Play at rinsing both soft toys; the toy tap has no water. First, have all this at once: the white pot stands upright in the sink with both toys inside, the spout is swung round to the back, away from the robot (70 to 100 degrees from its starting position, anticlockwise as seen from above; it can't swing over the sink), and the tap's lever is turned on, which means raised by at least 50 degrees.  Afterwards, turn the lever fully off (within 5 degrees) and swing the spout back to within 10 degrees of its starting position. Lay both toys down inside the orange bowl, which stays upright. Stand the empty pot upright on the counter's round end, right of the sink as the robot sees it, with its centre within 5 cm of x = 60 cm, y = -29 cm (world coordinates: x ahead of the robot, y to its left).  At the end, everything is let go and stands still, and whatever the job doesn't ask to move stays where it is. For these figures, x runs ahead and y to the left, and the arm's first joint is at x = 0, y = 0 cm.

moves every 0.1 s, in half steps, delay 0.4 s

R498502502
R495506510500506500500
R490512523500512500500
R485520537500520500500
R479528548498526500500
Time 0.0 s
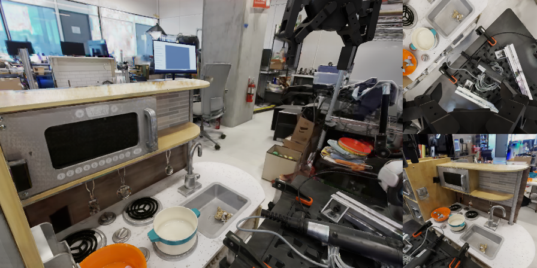C522 R550506341501600501600499509085

R476538558498532500500
R473548568498536500500
R469556576500542498500
R466566581498546498500
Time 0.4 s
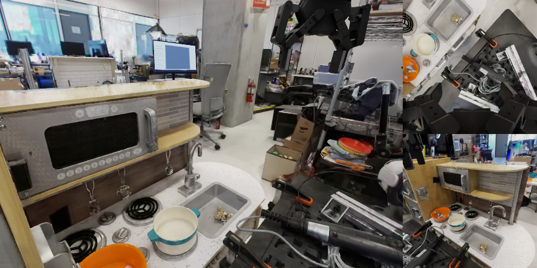C522 R547509347501600502600499499085

R464576585498550498500
R464588587498554500500
R466598587500558498500
R466608585498560498500
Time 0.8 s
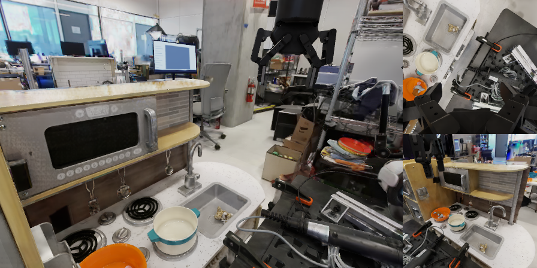C522 R542518360502600501597498474085

R468616582498560498500
R467624578498560498500
R471632572500562498500
R474640564498562498500
